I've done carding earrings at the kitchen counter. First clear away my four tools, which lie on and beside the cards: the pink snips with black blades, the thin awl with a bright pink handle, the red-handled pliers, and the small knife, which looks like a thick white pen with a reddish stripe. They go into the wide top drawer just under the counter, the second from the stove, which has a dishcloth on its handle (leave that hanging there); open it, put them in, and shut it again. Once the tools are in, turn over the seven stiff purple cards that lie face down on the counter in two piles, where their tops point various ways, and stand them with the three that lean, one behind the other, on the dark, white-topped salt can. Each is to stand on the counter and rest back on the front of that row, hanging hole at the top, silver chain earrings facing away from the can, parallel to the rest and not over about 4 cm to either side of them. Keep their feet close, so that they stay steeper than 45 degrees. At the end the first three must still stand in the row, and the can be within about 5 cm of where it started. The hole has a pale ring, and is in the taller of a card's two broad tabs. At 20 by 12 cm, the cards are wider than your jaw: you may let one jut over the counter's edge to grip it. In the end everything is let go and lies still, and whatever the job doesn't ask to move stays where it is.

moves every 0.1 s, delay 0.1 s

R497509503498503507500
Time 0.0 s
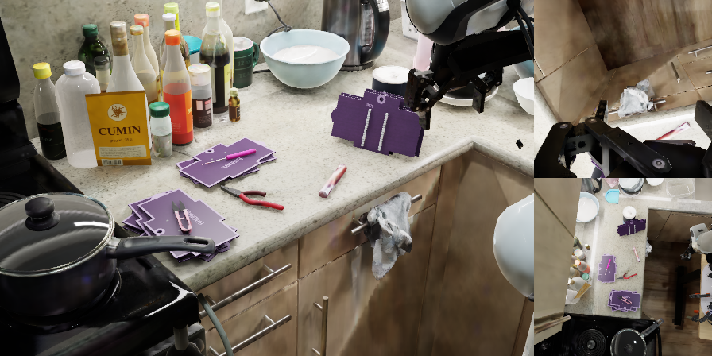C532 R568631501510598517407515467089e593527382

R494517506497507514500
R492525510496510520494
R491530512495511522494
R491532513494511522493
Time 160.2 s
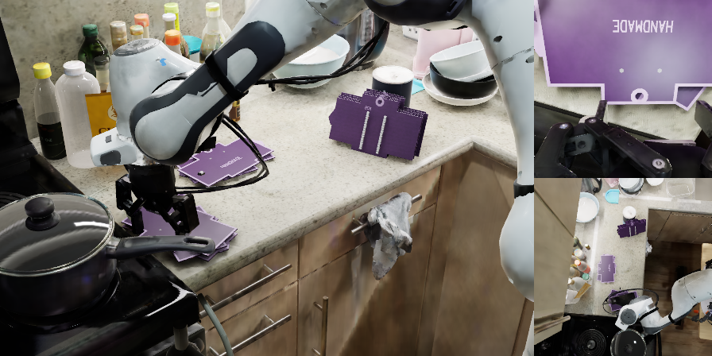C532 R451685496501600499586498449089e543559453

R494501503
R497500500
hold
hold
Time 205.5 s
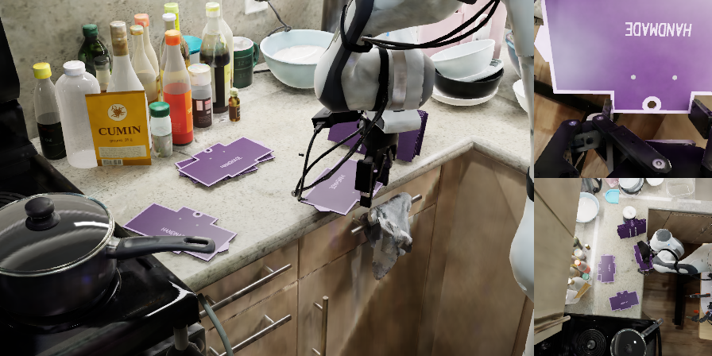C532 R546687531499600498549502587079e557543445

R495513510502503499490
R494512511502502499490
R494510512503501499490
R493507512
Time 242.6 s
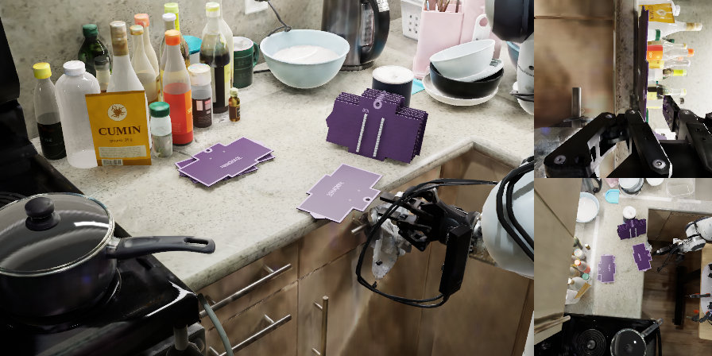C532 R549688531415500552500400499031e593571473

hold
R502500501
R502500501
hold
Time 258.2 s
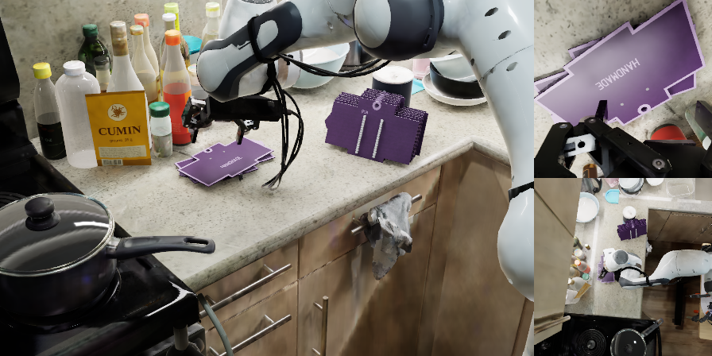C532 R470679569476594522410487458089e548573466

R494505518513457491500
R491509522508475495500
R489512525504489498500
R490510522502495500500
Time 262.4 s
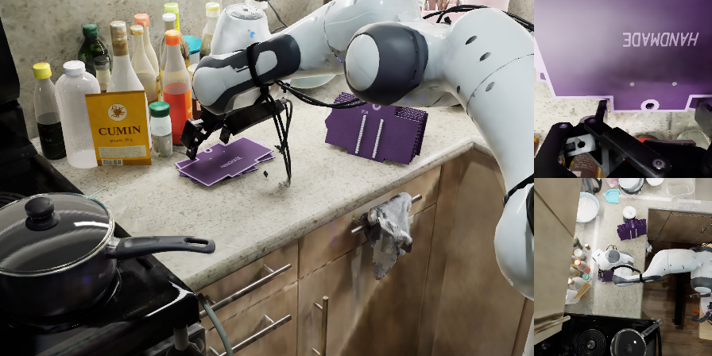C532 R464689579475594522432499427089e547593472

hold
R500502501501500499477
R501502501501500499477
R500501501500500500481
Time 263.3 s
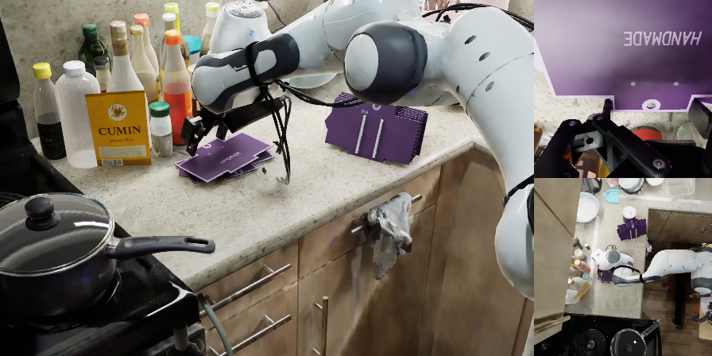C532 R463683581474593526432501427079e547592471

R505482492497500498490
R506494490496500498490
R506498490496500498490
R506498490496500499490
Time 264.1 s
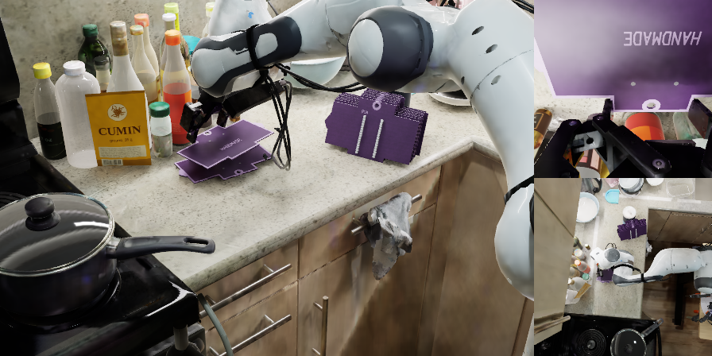C532 R465679579476594524432501427079e547587471

R498500498
R497502499
R497502500
R497501501
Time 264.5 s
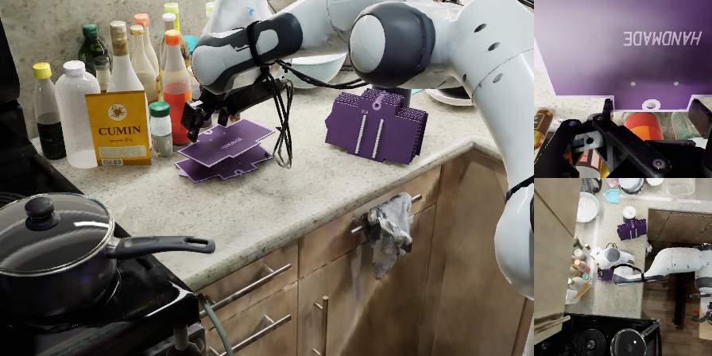C532 R465678579476594523432500427079e548586471

R498500502
R498501502
R499501502
R499501502
R499501502
R510502496499507499490
R522503489498515498490
R533503483498521496490
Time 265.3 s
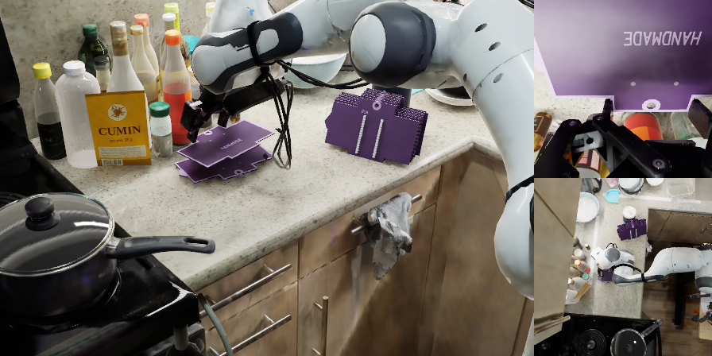C532 R466679578476594523428498431079e548584470

R541500480498525494490
R545497476498526493490
R547494474498527493490
R547494473499527493490
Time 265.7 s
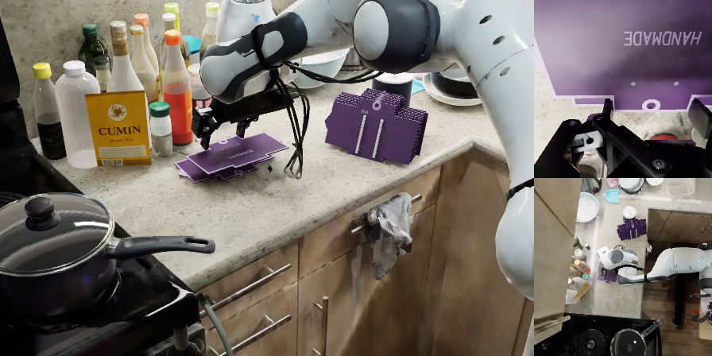C532 R476682573486596523413499450079e548577467

R547494473499527493490
R546494473499527494490
R545495474499527494490
R545495474499527494490
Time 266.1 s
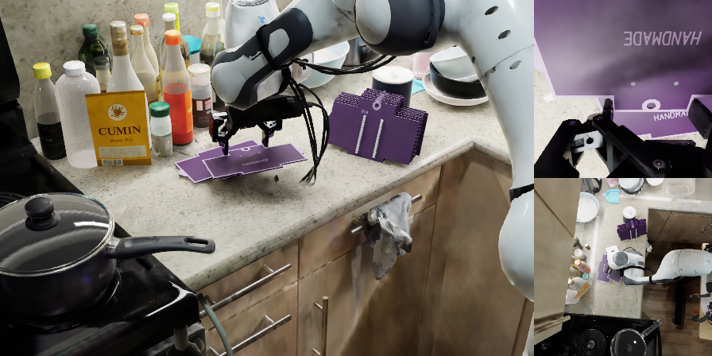C532 R488682566498598522403503475079e548568463

R544495473498527494490
R544494472498527494490
R543493472497528494490
R543493472497528494490
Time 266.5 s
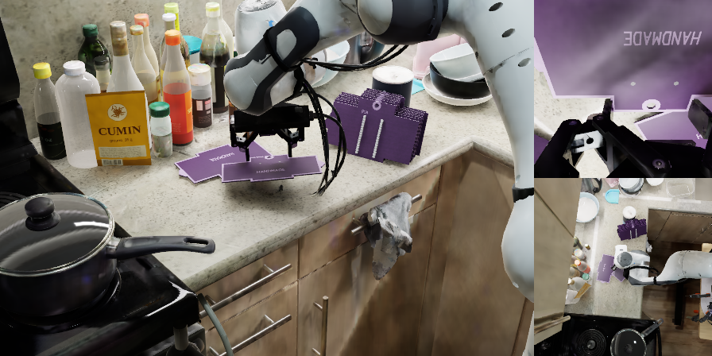C532 R500684560508598518400508501079e548562459

R542493473497527494490
R541493473498527494490
R540493473498527494490
R540493473498527494490
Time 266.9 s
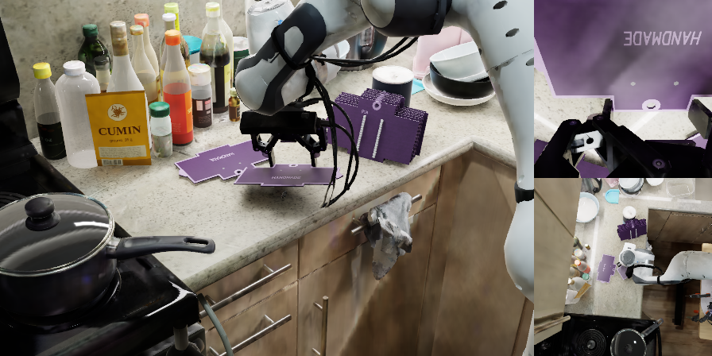C532 R513684553517598511405514528079e548558456

R539493474497527494490
R539493474497527494490
R538493475498527495490
R538493475498527495490
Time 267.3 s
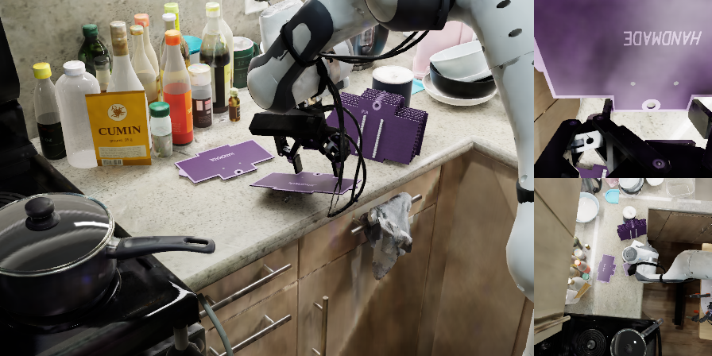C532 R525685546524597501417520551079e549555454

R537493475498527494490
R537493475498527494490
R536493476498526494490
R524493483499519496490
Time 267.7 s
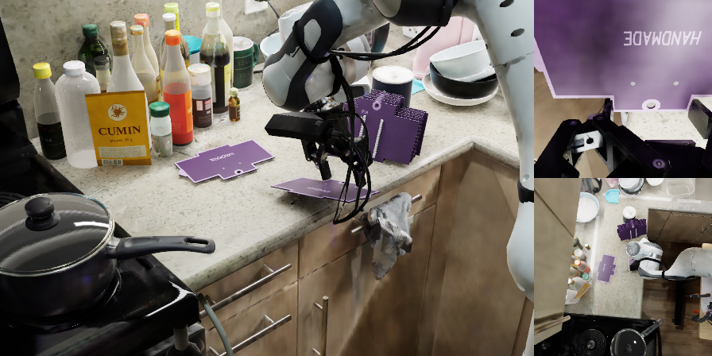C532 R537686539528596490434526571079e551554453

R522492485499517496490
R520493485499516496490
R521494485499516496490
R517495488499513497490
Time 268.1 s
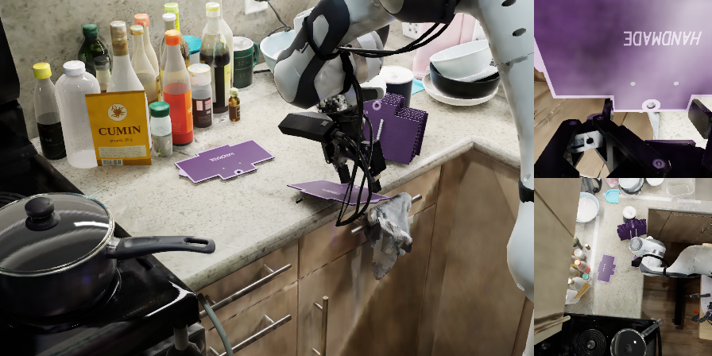C532 R543685536528595484447529580079e552552452

R512495491506528494490
R507496494512544491490
R503496496517556488490
R499495499519562486490
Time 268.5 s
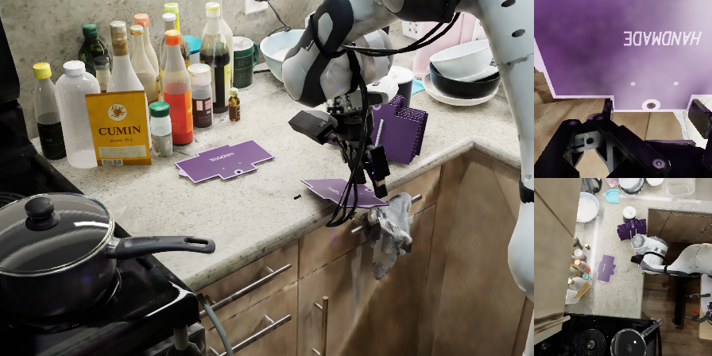C532 R546685533528594481481525595079e551552451

R498495501520564486490
R498496503521565485490
R499501504515546489490
R499505504509527493490
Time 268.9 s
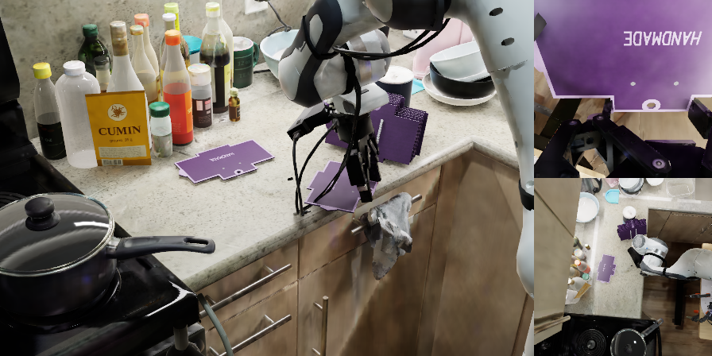C532 R546685532528594481543505590079e547552449

R499508505505512496490
R500508506503506497490
R499508508503503498490
R498507510503501498490
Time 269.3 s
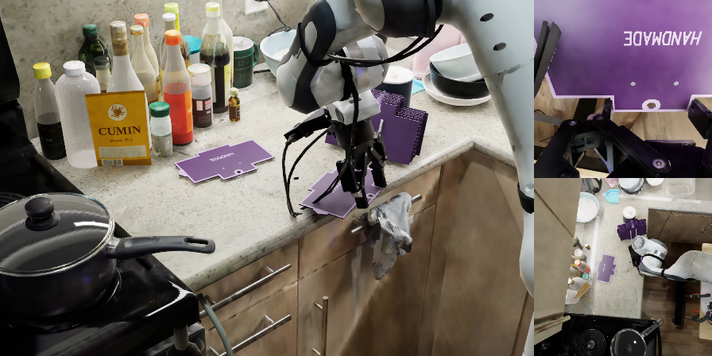C532 R546688530529593479552503585079e545554450

R497507511504501499490
R496505512504500499490
R496502512504500499490
R495500512504500499490
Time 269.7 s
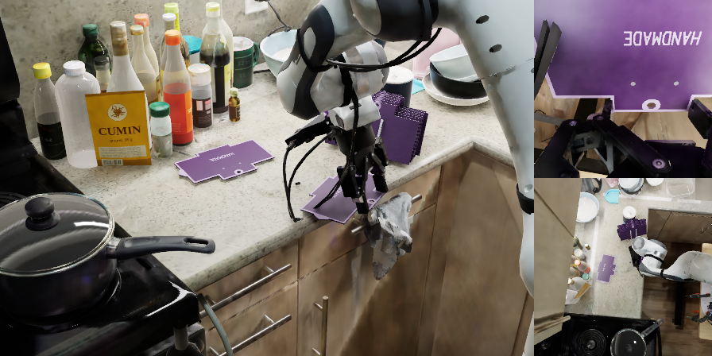C532 R547690530529593479553503585079e545555450

R495499512504500499490
R495499512503500499490
R495499512503500499490
R496498511503500499490
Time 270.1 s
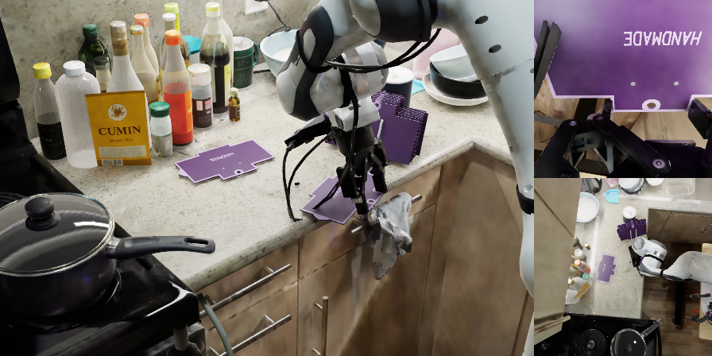C532 R546690531529594480553502585079e544555450

R497499509
R499500505
R500500502
hold
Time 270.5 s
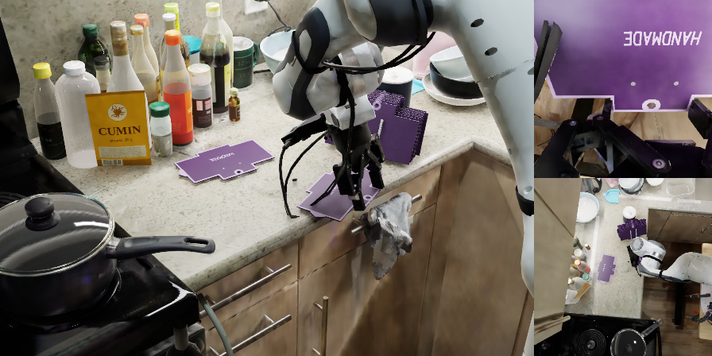C532 R545690533530594482552499585079e543556450

hold
hold
R500500499500500501514
R500501499500500501510
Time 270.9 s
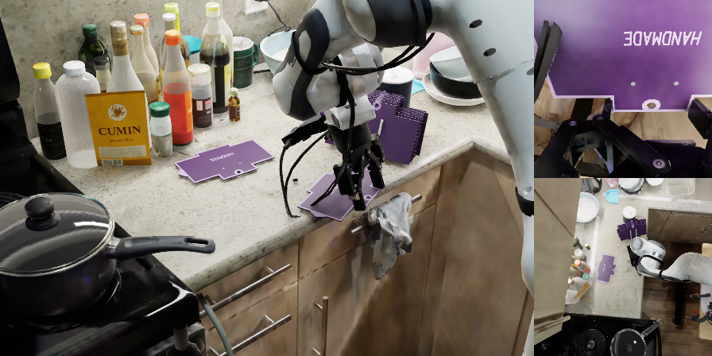C532 R546690534530594482553499585079e543556450

R500501499500500501510
hold
R508492494
R515483490
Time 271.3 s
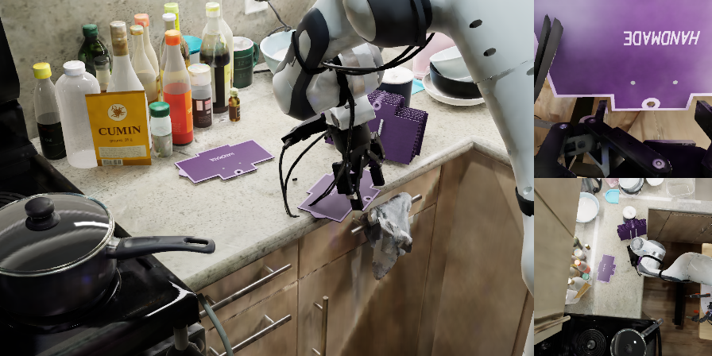C532 R545690534530594482553499585089e543556450

R515483489501499508500
R512484487503497516500
R507487486505496522500
R506489485506496526500
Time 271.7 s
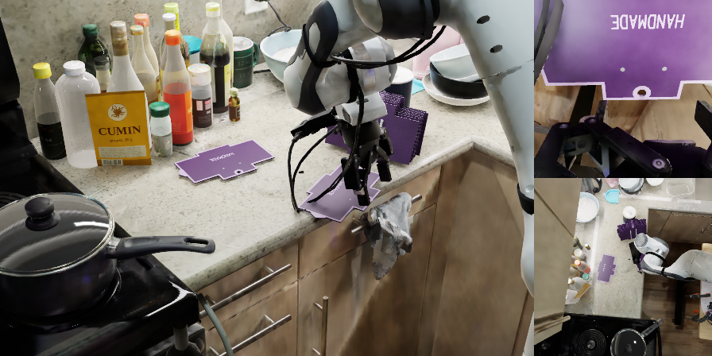C532 R549688535521597486553501585089e547552449

R503490484507496526500
R501490483509497526500
R500490484511497525490
R499490484512497523490
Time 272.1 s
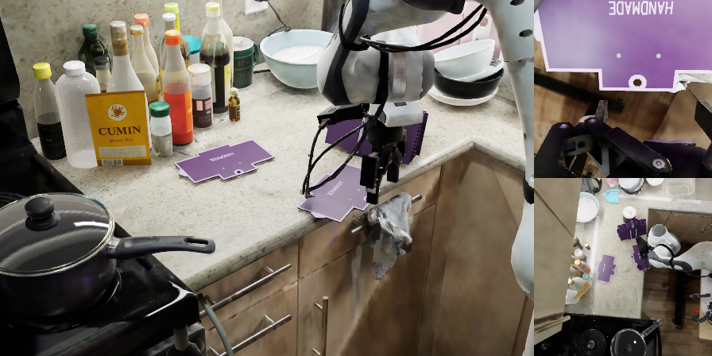C532 R550687534496600495552506585086e557546448

R499490484514497521482
R499489485515497519490
R500490486516497517481
R501490487517497515489
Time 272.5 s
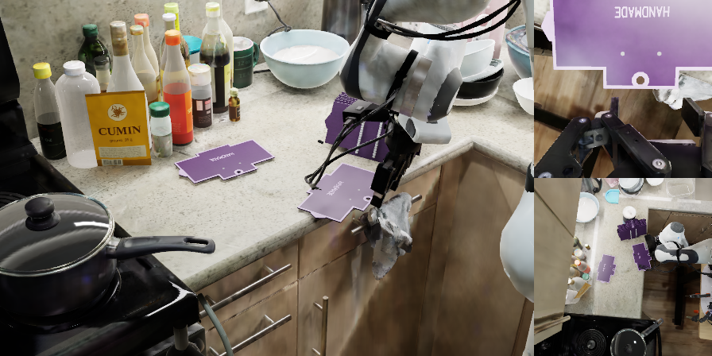C532 R550687533476597510552504585066e565542447

R501490489519497513480
R501490490521497511489
R501490492522496509480
R501491493524495507489
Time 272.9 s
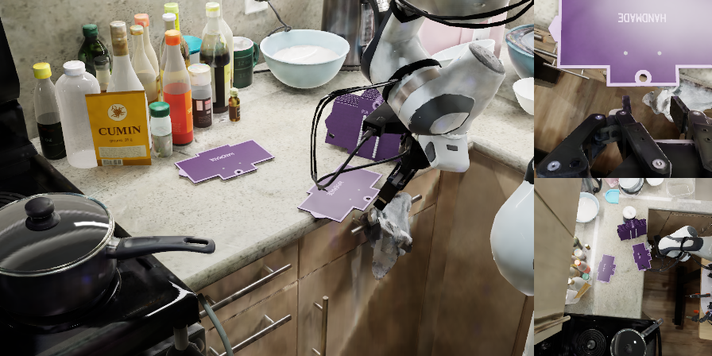C532 R551687532464589529553494585045e570540447

R501491495526494505486
R499491497528493504500
R497490498529491504500
R499490500530491502500
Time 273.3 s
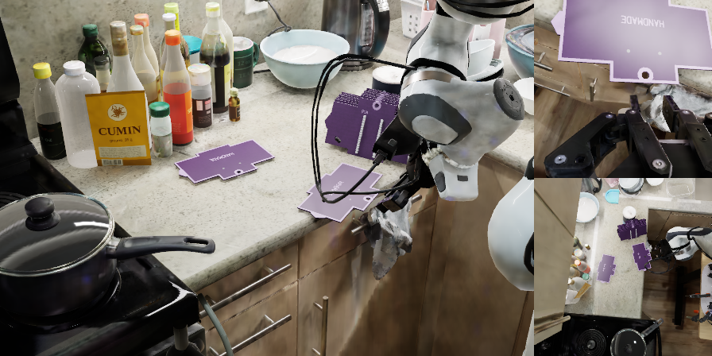C532 R550688531459578547551477583030e572540447

R502490500530491500500
R501491499530491499500
R500492498529490498500
R499494497528489497500
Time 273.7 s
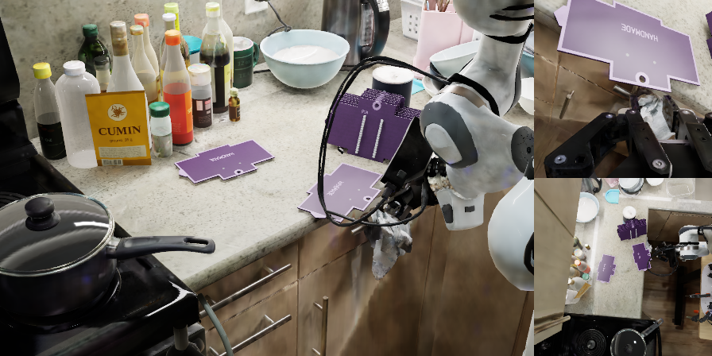C532 R551687532455562564545454576030e574541448

R499496497527489497500
R499497497527489496500
R500498497527488496500
R500499498526488496500
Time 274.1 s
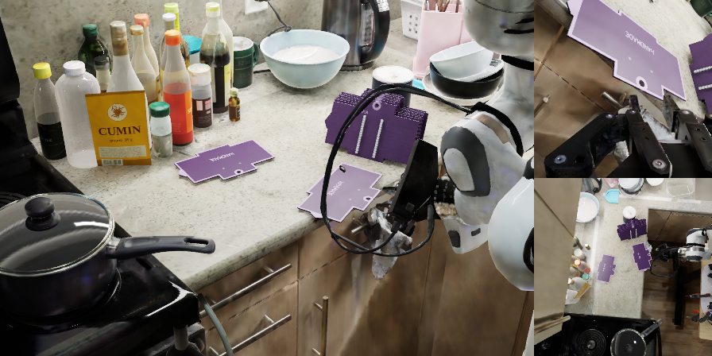C532 R550686532449545573535434566030e575544452

R500500497526488495500
R498500496525486495500
R497500495525485495500
R496500495524484496500
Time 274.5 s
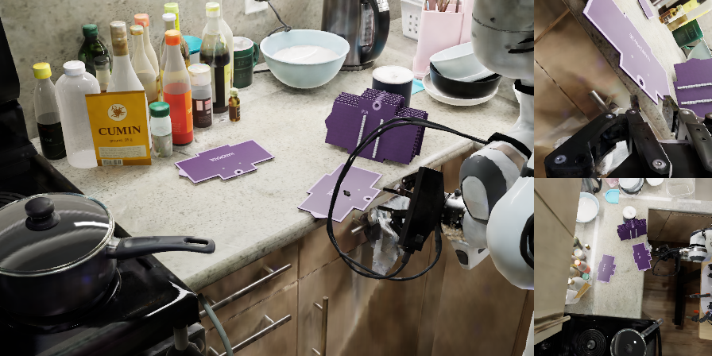C532 R551687532443530576525417551030e576550459

R496500497524483496500
R496501499524483495500
R495501499524482495500
R495502498523482496500
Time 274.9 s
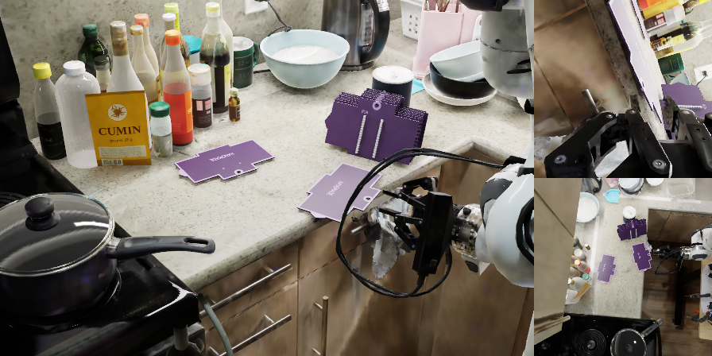C532 R551687532433516573513406533030e578558466

R495502498523481496500
R495502497522481496500
R495502497522480496500
R495501496522480496500
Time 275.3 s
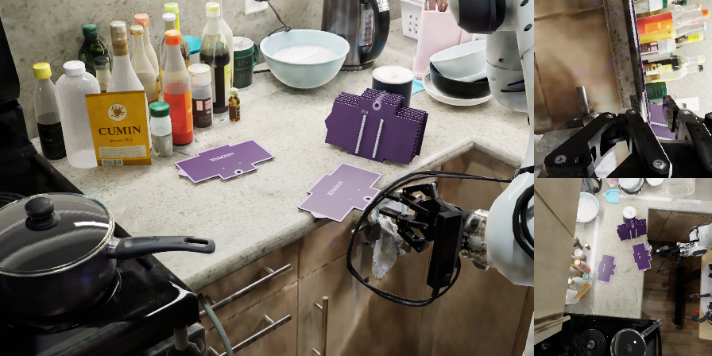C532 R550687532422507563503401514030e580567471

R496500496516485498500
R496500496510490500500
R496498495506494501500
R496496494504495502500
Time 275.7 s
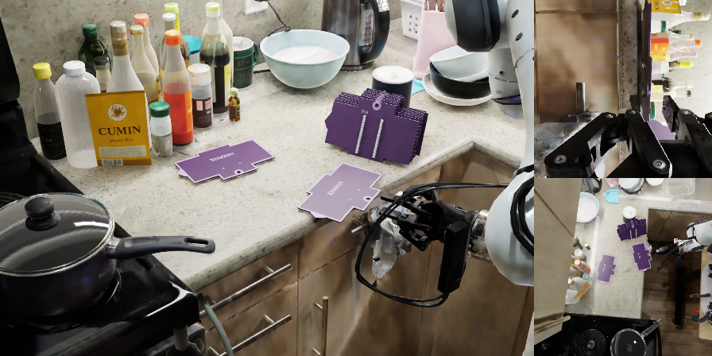C532 R550689533417503555499400503030e580572474

R497495493503496502500
R497494493503496502500
R499495495502498502500
R500497497
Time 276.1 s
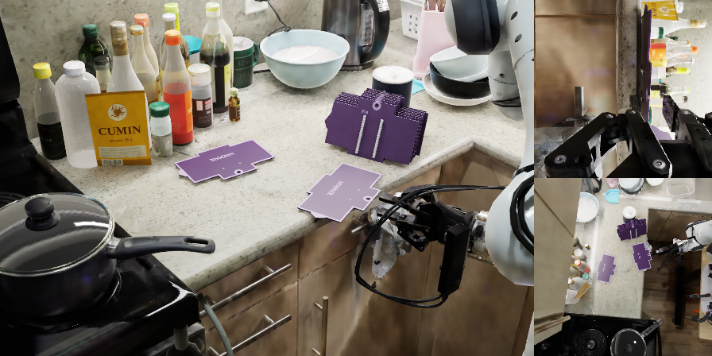C532 R549688531415501553500400500030e581573475

R500498499
hold
hold
hold
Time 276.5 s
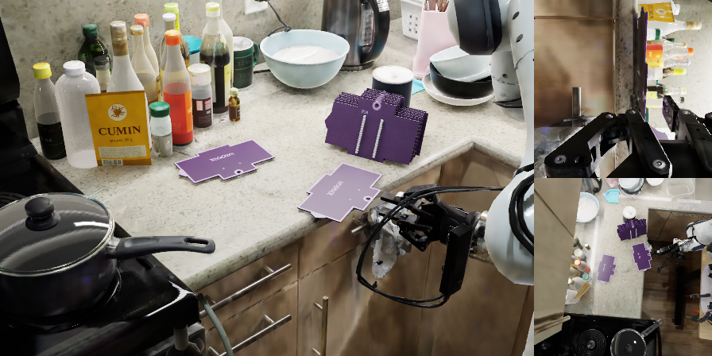C532 R549687531415500552500400500030e582573475

hold
hold
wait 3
R489501507
R477501513
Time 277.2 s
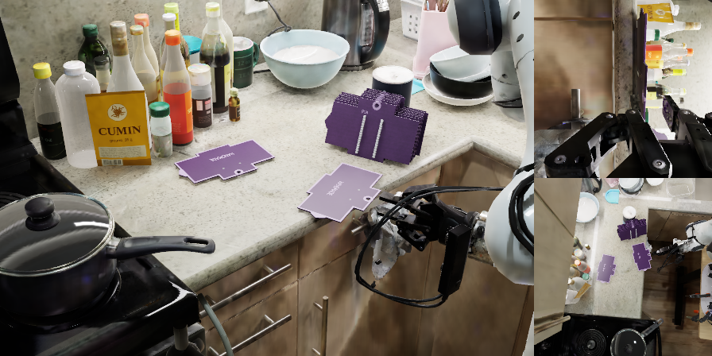C532 R548687531415499552501400500030e581573475

R478501513
R480503513
R485504512
R491504509498501497500
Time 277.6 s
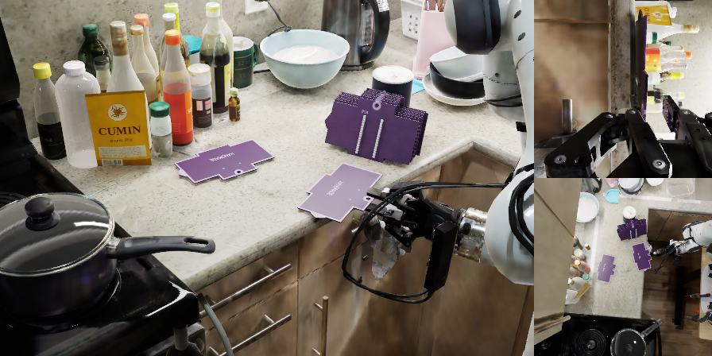C532 R542687534414497551502400498030e581573475

R494504507498501497500
R497504505498501498500
R498503504498501498500
R498503503498502498500
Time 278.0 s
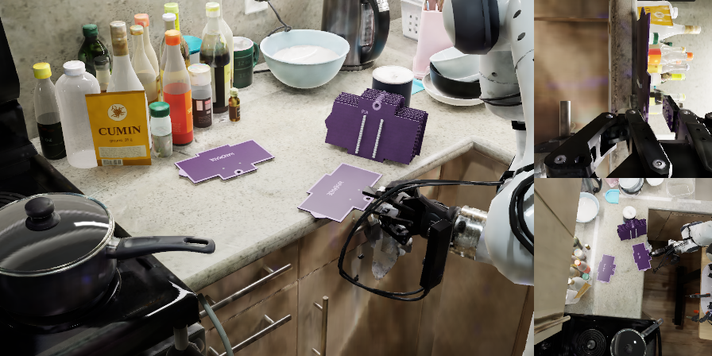C532 R541687535414497551502400498030e580573475

R498504503498502498500
R497503503498501498470
R497501502498500499470
R498499501498500500474
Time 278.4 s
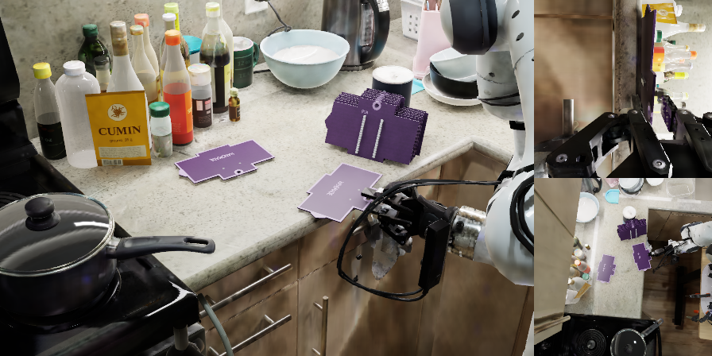C532 R540688535415499552500400499017e579573475

R500498501498500500484
R502498501499501500494
R503498501
R503477501
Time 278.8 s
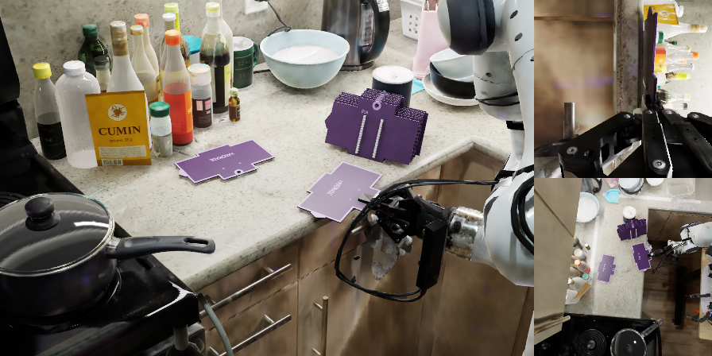C532 R540688536415499552500400499003e578572474

R502456500
R502457499
R502466496
R501480492
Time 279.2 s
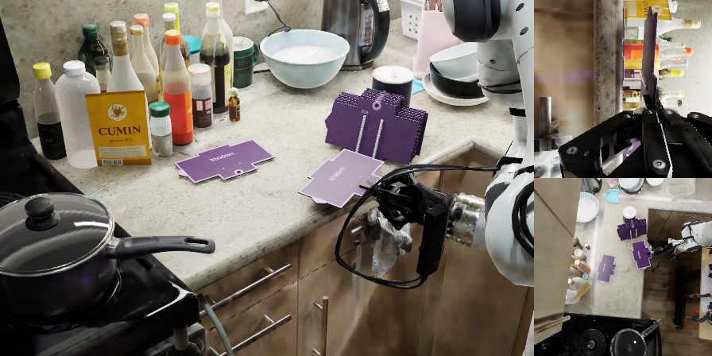C532 R540679538415499553500400499003e579567472

R500492490
R500498490
R500499492
R500498496
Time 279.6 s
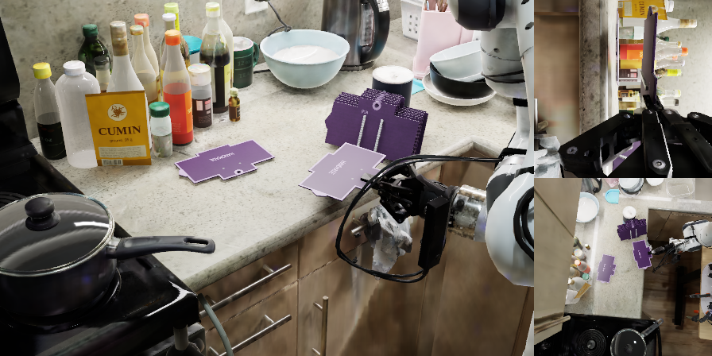C532 R540678536415500553500400500003e579564470

R500497499
R500496501
R500497501
hold
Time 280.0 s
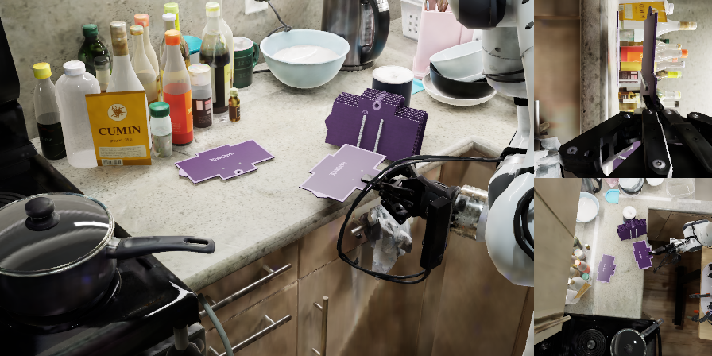C532 R541677536415500553500400500003e579563469

hold
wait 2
R500495501492499504498
R500489503485499507498
R500484504479499508498
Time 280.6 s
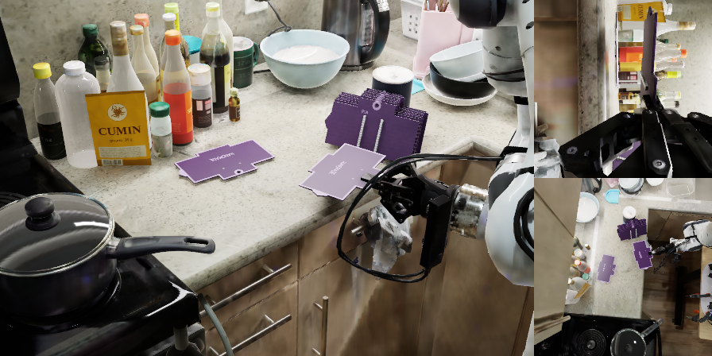C532 R540676536414500552503400505003e579562468

R500480506476499508498
R501478505474499507498
R501477505473499507498
R501478504472498505498
